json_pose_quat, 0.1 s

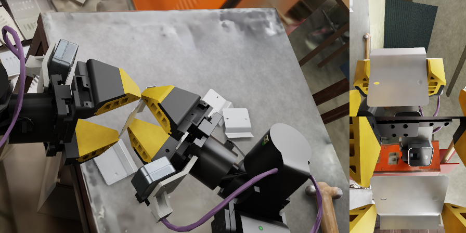R 224 -231 203, 70 70 -13, 16 3 99, 59. L 216 -195 215, 1 -100 3, 15 4 99, 91. Camera -5 1 714, 36 -45 -82, -18 -89 41
{"right": {"position": [0.224, -0.231, 0.203], "rotation": [0.222, 0.319, 0.681, 0.620], "gripper": 0.059}, "left": {"position": [0.216, -0.195, 0.215], "rotation": [0.718, 0.692, 0.058, -0.049], "gripper": 0.091}}

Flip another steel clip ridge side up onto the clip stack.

{"right": {"rotation": [0.223, 0.318, 0.681, 0.621], "gripper": 0.053}, "left": {"position": [0.217, -0.201, 0.204], "rotation": [0.712, 0.698, 0.066, -0.046], "gripper": 0.092}}
